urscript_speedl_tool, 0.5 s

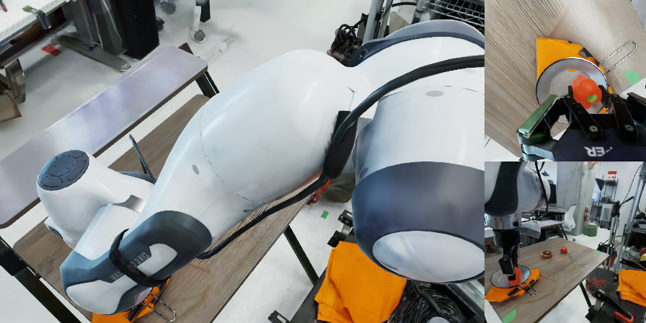R -219 766 337, 3 100 0, 26 -1 -97, 47. Camera 830, 0 77 64, 100 0 0

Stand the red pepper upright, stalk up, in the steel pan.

speedl(in_tool([0.000, 0.000, -0.001, 0.00, -0.01, 0.01]), a=5)
rq_move(77)
